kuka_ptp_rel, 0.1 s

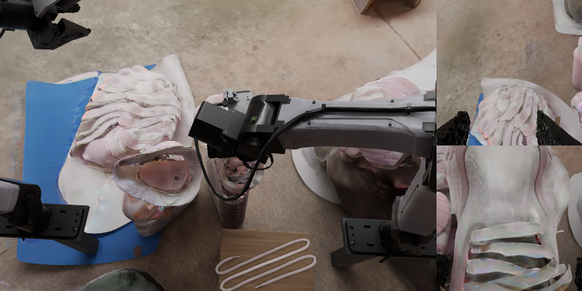R joints 75 106 80 -50 30 61, 186 -47 460, 53 6 -84, 16 -99 3, 94. L joints -10 71 78 -51 25 48, 316 272 658, 57 -53 -63, -81 -46 -35, 52. Camera -161 -20 1085, 46 2 -89, 5 -100 0

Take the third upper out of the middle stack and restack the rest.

R: PTP_REL {A1 -0.07, A2 -0.02, A3 0.04, A4 0.01, A5 -0.14, A6 -0.13}
L: GRIP(50.3)
